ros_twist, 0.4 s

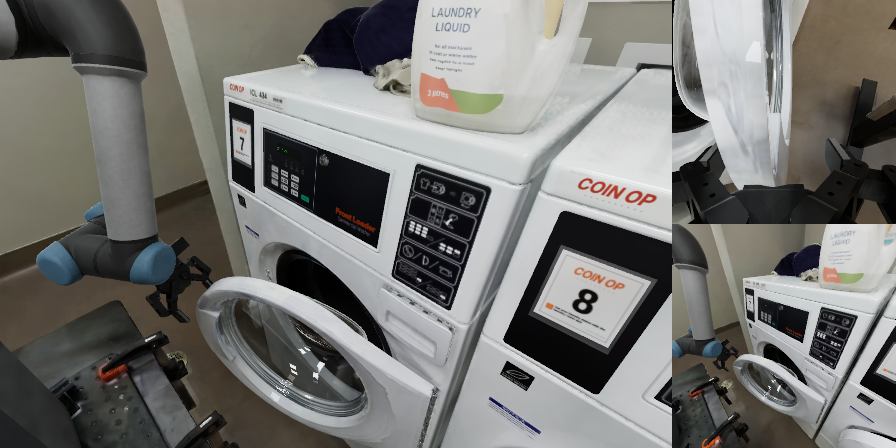R 330 195 -441, 24 -49 -84, -94 -33 -8, 85. Camera 186 -413 151, 58 58 -57, 69 -72 -3

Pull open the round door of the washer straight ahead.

twist: {linear: {x: -0.020, y: -0.005, z: 0.001}, angular: {x: 0.03, y: 0.08, z: 0.00}}
gripper: {position: 0.085}
